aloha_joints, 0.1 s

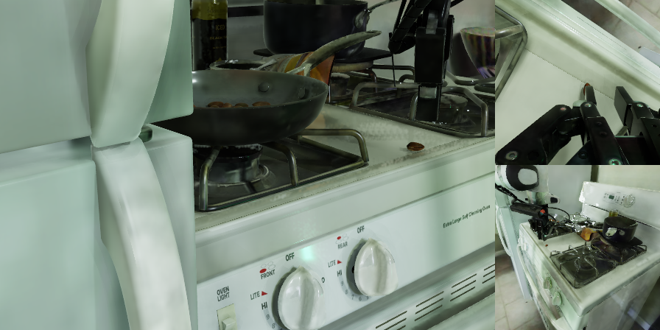R joints 9 -9 10 -142 3 133 -11, 430 160 54, -1 2 -100, -46 89 2, 27. Camera 59 774 209, 69 -65 -30, -68 -73 0
[0.165, -0.150, 0.183, -2.470, 0.060, 2.319, -0.184, 0.30]

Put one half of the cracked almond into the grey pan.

[0.158, -0.121, 0.179, -2.447, 0.029, 2.328, -0.201, 0.31]
